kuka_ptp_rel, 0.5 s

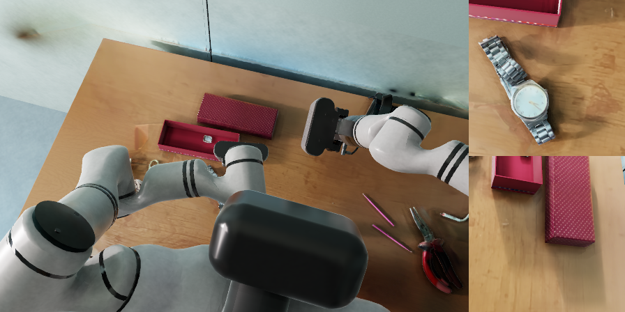R joints 60 87 -143 -83 -124 -54 155, 433 -65 99, 38 25 -89, 92 3 40, 23. L joints -40 -121 131 93 146 99 -261, 209 60 16, 0 -1 -100, 18 -98 1, 33. Camera -26 13 1010, 35 10 -93, 27 -96 0

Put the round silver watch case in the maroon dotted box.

R: GRIP(22.1)
L: PTP_REL {A1 -2.09, A2 0.69, A3 -3.06, A4 4.25, A5 -2.17, A6 5.29, A7 -1.40}
L: GRIP(0.0)
